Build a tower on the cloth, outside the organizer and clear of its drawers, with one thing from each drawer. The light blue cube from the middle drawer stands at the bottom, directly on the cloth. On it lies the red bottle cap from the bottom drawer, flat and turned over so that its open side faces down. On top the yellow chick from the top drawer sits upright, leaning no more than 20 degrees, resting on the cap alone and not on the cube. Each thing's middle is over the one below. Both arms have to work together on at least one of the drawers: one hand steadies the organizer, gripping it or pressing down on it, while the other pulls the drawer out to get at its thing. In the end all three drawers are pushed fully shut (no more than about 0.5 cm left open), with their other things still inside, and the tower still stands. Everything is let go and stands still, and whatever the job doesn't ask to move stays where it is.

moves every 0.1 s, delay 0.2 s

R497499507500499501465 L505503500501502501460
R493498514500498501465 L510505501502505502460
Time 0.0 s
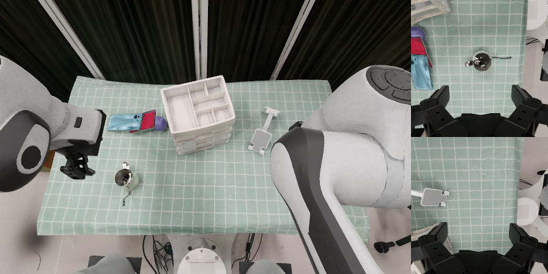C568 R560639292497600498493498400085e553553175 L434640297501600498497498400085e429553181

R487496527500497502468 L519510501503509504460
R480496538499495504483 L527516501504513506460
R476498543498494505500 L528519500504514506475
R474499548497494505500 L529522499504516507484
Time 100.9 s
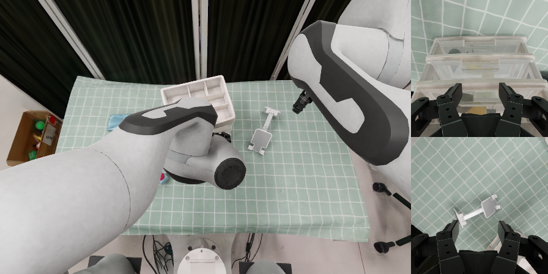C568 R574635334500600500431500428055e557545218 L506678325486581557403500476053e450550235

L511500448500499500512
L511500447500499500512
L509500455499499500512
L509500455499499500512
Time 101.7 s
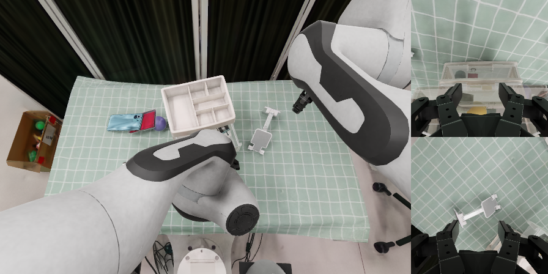C568 R574635334500600500431500428055e557545218 L512678304486580558403500477053e446547228

L505500474499498500512
L504500476499498500512
L504500477499498500512
L503499480499498500512
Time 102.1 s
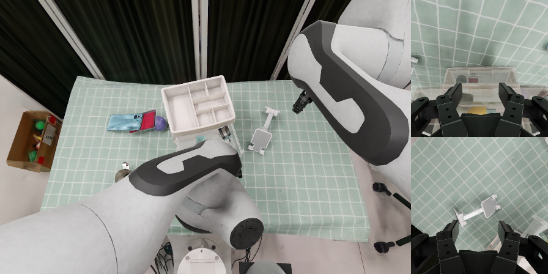C568 R574635334500600500431500428055e557545218 L513678299486580558403500477053e445547227

L503499482499498500512
L503499481499498500482
L503499480499498500482
L504498477499498500482
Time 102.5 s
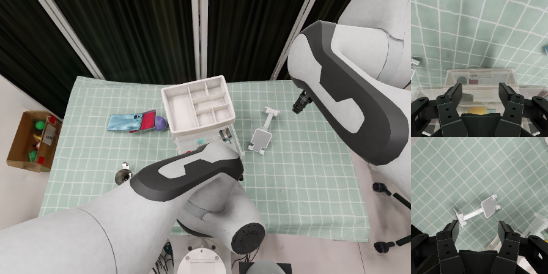C568 R574635334500600500431500428055e557545218 L513678297486580558403500477053e445547226

L504497476499498500487
L502496479499497500500
L501495480499496499500
L500500500500500500500
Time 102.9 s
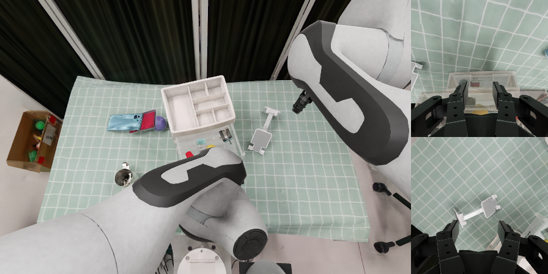C568 R574635334500600500431500428055e557545218 L515678294487581558402500478035e445547226

L500500500
hold
hold
L501501498
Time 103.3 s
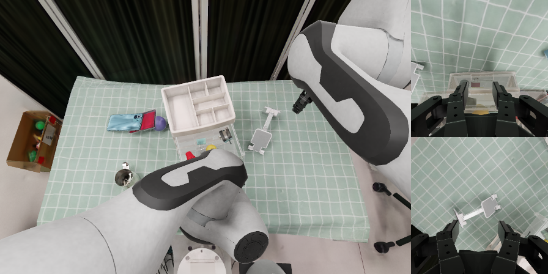C568 R574635334500600500431500428055e557545218 L515678294487581558402500479035e445547225

L501501498
L502500495
L503500492
L504494487499498499500
L505488482497497498500
L504477482494492496500
L502466483491488494500
L499457490488484493523
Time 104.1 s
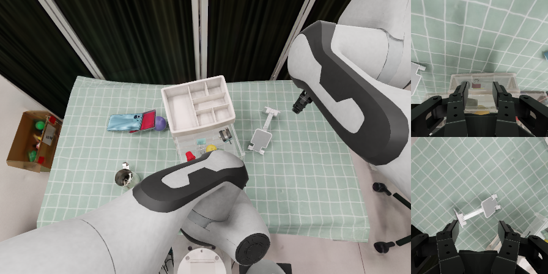C568 R574635334500600500431500428055e557545218 L516677292488582556403501477035e444547225

L498453496487483492523
L497457506486482492522
L496464513485481491509
L494476522484481491500
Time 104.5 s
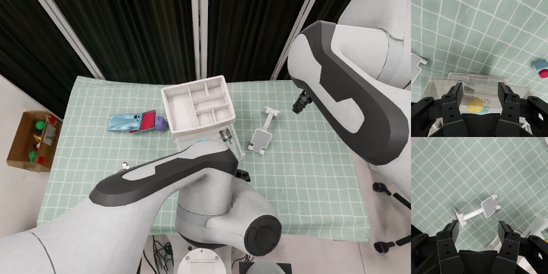C568 R574635334500600500431500428055e557545218 L517667290486588545407505462054e437545222

L494485528483481491500
L494493532483481492500
L495498534483481492500
L498504534484481493500
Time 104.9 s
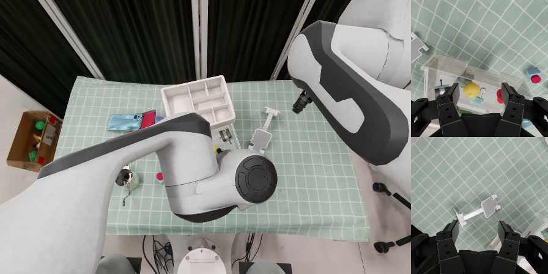C568 R574635334500600500431500428055e557545218 L514659298490595529417508444058e432545223

L501507531485483494500
L504508525487487496500
L506510519489490497500
L507510514491492497500
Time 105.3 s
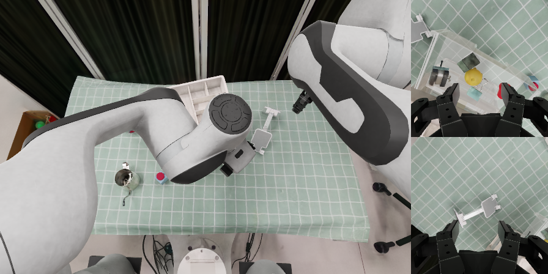C568 R574635334500600500431500428055e557545218 L511659308495599514430507429058e435546226

L507510510491493498500
L506508508492494498500
L506507507493495498500
L507504504494497498500
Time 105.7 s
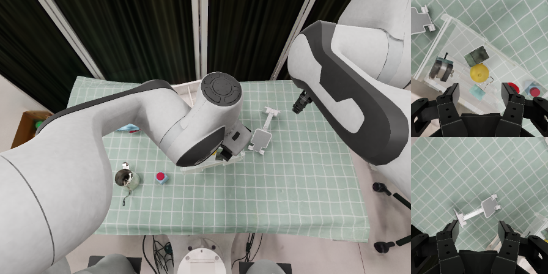C568 R574635334500600500431500428055e557545218 L510661313497600507437504422058e440547229

L507505502494498498500
L507507501494498498500
L507509502494498499500
L507507502495499499500
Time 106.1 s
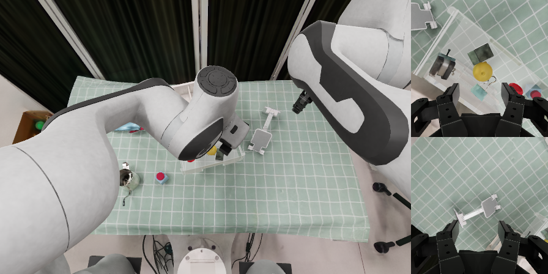C568 R574635334500600500431500428055e557545218 L510663315499600504440503420058e442547231

L507505501496499499500
L508503500497500499500
L508501499497500499500
L508501499497500499500
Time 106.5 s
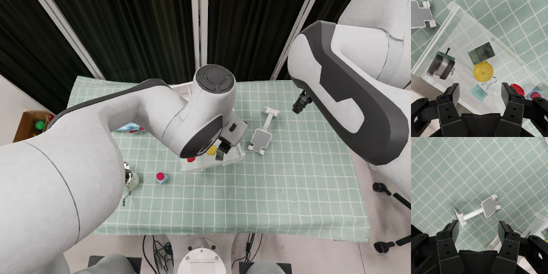C568 R574635334500600500431500428055e557545218 L509665316499600503442502419058e443548232

L508501499497500499500
L507501499
L505501499
L504501498
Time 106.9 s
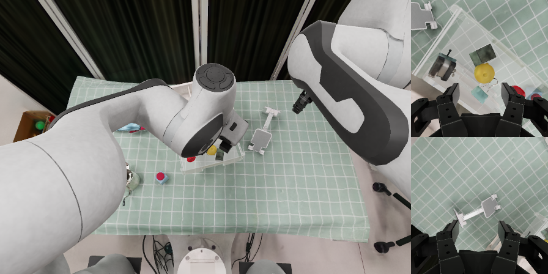C568 R574635334500600500431500428055e557545218 L510665316500600502442501419058e444548232

L502500498
L502500498
L501499498
L500499498
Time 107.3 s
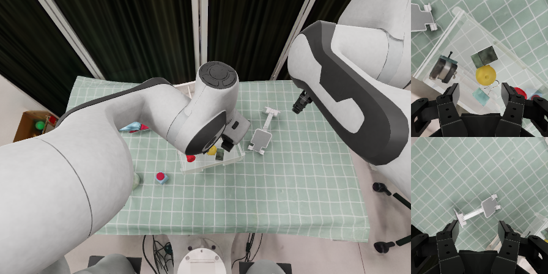C568 R574635334500600500431500428055e557545218 L511665316500600500442500419058e446548233

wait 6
L499501497
L499503496
L498506493
L497510490
L497511490
L498510491
L499512495
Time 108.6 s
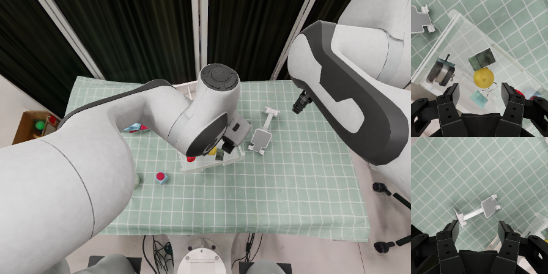C568 R574635334500600500431500428055e557545218 L511666315499600499441499419058e446548233

L500513498
L501515499502499498500
L501516500
L501517501
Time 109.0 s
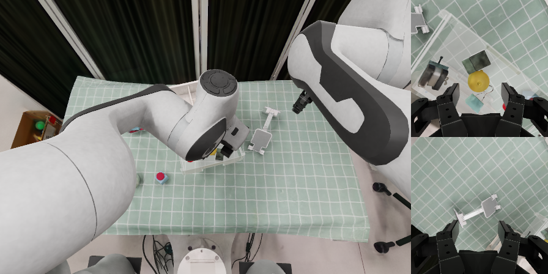C568 R574635334500600500431500428055e557545218 L511668313499600498441498419058e446548233

L501517502
L502514502
L502513502
L502512502
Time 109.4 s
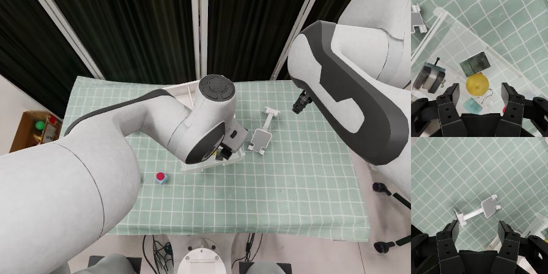C568 R574635334500600500431500428055e557545218 L511671312499600499442498419058e447549233

L501511502
L501509502
L501507502
L501506502
